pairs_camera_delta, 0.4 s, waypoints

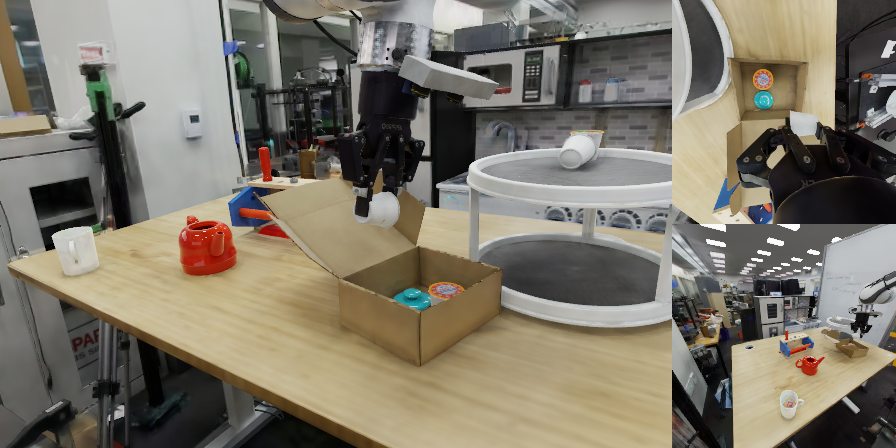R 53 -22 574, -9 97 21, -75 7 -66, 44. Camera 326, -8 -95 -30

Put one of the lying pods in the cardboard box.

position x=+11 y=+39 z=+14 rotation rx=-0.1 ry=+2.5 rz=-2.8 grip=-41
